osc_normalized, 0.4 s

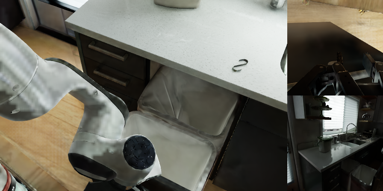R 224 -232 -82, 2 30 -95, -15 94 29, 34. Camera -10 -518 783, 50 38 -78, 60 -80 0

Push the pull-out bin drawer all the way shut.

[0.094, 0.013, 0.005, 0.004, -0.002, 0.003, 0.18]
